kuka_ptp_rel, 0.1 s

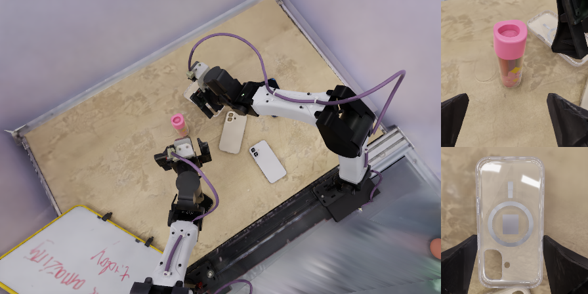R joints 26 122 84 -8 3 3, 484 -81 48, 64 25 -73, 36 -93 -1, 75. L joints -38 96 36 45 -20 -5, 377 76 110, 92 -29 -28, -30 -95 0, 90. Camera 185 62 837, 17 -11 -98, -54 -84 0

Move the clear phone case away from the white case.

R: PTP_REL {A1 -0.03, A2 0.30, A3 -0.29, A4 0.42, A5 0.00, A6 -0.07}
R: GRIP(62.7)
